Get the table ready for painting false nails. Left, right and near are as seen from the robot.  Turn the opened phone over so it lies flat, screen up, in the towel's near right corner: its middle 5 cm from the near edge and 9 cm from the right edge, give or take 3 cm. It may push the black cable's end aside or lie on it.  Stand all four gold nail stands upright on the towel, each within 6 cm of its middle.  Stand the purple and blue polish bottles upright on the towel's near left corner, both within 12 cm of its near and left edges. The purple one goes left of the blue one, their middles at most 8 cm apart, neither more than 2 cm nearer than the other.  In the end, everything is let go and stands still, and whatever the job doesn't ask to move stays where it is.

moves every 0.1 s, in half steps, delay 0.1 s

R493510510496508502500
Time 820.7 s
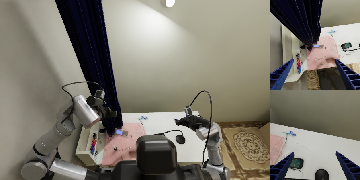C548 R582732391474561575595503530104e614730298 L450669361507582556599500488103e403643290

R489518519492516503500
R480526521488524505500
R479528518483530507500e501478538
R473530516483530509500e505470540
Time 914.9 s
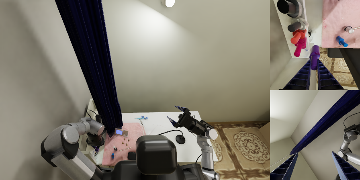C548 R553689376417462540445560442084e603742291 L422757340489599493599511497016e418637307

L506496498500500502490
L508496501
L508496501
L506498500
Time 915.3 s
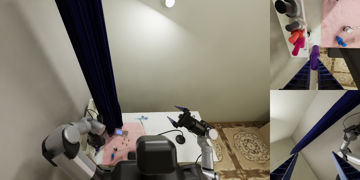C548 R553689376417462540445560442084e603742291 L423756340488599493599512497016e419637307

hold
hold
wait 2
L502510504500512502490e509502513
L507542509498544504490e527512542
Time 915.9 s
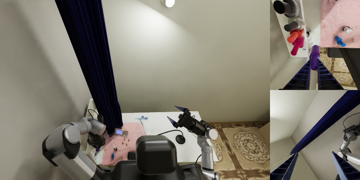C548 R553689376417462540445560442084e603742291 L424757341487599494599512495016e421638310

L524582506492578499490e543530573
L549608486487592491490e550548588
L565606467485586485490e544554580
L555576462485560487490e530544554
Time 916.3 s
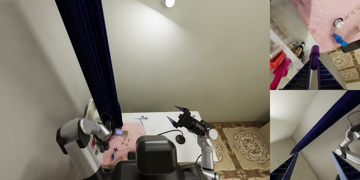C548 R553689376417462540445560442084e603742291 L432775340489599495579506438016e428643321

L526534478492524493490e512522525
L506508494
hold
hold
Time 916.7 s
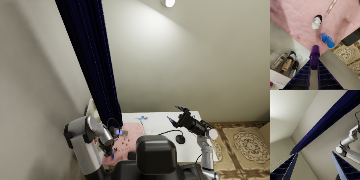C548 R553689376417462540445560442084e603742291 L436779337491599493572501430016e431647326

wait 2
L496510502
L496520502502500500490
L494526500
L494524498e485522511
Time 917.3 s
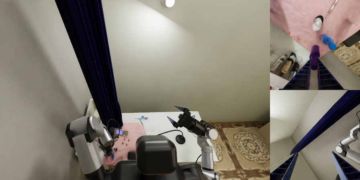C548 R553689376417462540445560442084e603742291 L436782337492599494572502430016e431649328

L494522500502500500490e473524506
L500520500
L502514498
L500508500
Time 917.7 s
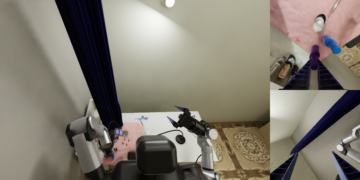C548 R553689376417462540445560442084e603742291 L435786337491600495572503430016e429652329

L500504500e476510496
Le476510496
L502502498498500500515
L500500500500500500515
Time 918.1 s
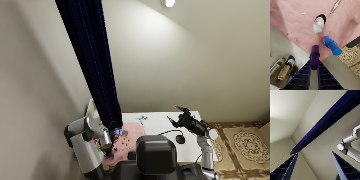C548 R553689376417462540445560442084e603742291 L435787337491599495571503430018e427654329

L498500500500500500512
hold
hold
hold
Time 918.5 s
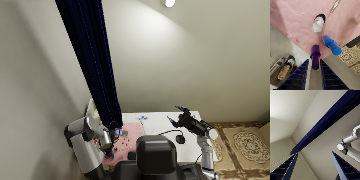C548 R553689376417462540445560442084e603742291 L435787337491599495571503430030e427654329

hold
L500492500
L500482500
L502472502
L502470502e474486476
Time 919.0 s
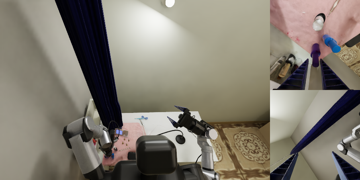C548 R553689376417462540445560442084e603742291 L435784337491599495571503430030e425652327

L502470502500500500508e472488474
L504470500500500500508
L504470502502500500540
L502470502502502498540
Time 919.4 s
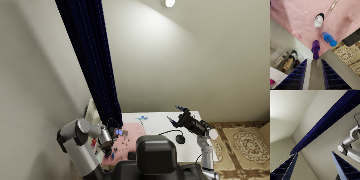C548 R553689376417462540445560442084e603742291 L435778338491599495572503430050e421649323

L500482500500502498529
L500494498500500500510
hold
hold
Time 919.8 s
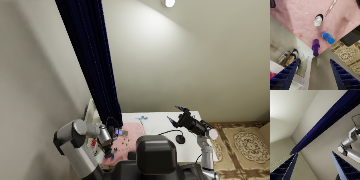C548 R553689376417462540445560442084e603742291 L435775337492600495571503430079e420648320

hold
hold
L501478508e497490490
L507432517502498502500e489468461
L517396517e483456439
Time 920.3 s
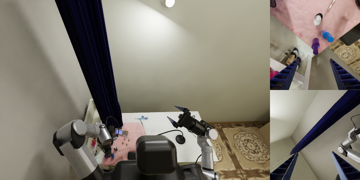C548 R553689376417462540445560442084e603742291 L435770338490599494572503431079e419645318

L523410510500502498500e484466447
L516458503e492486475
L504490504
hold
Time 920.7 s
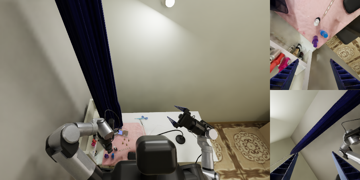C548 R553689376417462540445560442084e603742291 L438758339491599495571503430079e417641311

hold
hold
hold
hold
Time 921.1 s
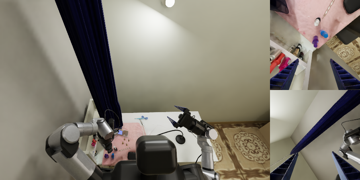C548 R553689376417462540445560442084e603742291 L438758339491599495571503430079e417641311

hold
hold
hold
hold
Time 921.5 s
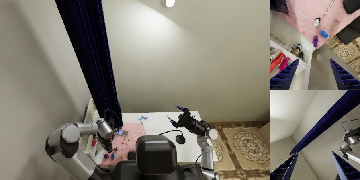C548 R553689376417462540445560442084e603742291 L438758339491599495571503430079e417641311

hold
hold
hold
hold
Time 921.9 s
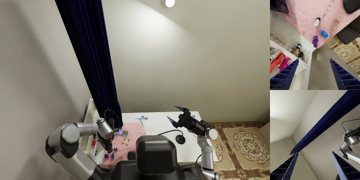C548 R553689376417462540445560442084e603742291 L438758339491599495571503430079e417641311

done
